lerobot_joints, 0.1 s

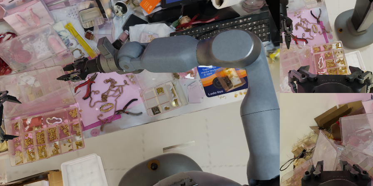R joints -147 -78 83 73 123 5 -20, 588 217 154, 25 89 -38, 81 -41 -43, 42. L joints 90 39 -49 -83 -50 -14 82, 436 355 286, -10 -27 -96, -94 33 1, 102. Camera 187 58 1074, 24 -9 -97, -37 -93 0
{"right_j1.pos": -147.1, "right_j2.pos": -77.8, "right_j3.pos": 82.9, "right_j4.pos": 72.5, "right_j5.pos": 123.5, "right_j6.pos": 5.0, "right_j7.pos": -19.8, "right_grip.pos": 41, "left_j1.pos": 89.8, "left_j2.pos": 39.2, "left_j3.pos": -49.2, "left_j4.pos": -83.3, "left_j5.pos": -50.0, "left_j6.pos": -14.1, "left_j7.pos": 82.1, "left_grip.pos": 99}

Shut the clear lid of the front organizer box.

{"right_j1.pos": -141.9, "right_j2.pos": -76.9, "right_j3.pos": 80.2, "right_j4.pos": 80.5, "right_j5.pos": 115.5, "right_j6.pos": 9.9, "right_j7.pos": -17.4, "right_grip.pos": 36, "left_j1.pos": 89.8, "left_j2.pos": 39.2, "left_j3.pos": -49.2, "left_j4.pos": -83.3, "left_j5.pos": -50.0, "left_j6.pos": -14.1, "left_j7.pos": 82.1, "left_grip.pos": 99}
